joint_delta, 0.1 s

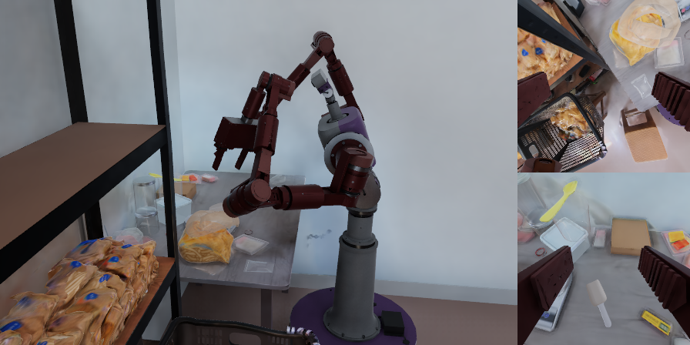R joints 86 100 96 112 11 -9 -3, 630 -187 285, 76 4 -65, 6 -100 2, 58. L joints -37 51 -44 -112 -99 128 -36, 470 383 422, 39 -1 -92, -56 -80 -23, 92. Base. Camera 184 1733 900, 13 -93 -34, -99 -14 0

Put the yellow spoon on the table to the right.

R482628496449592489555487 B500500500
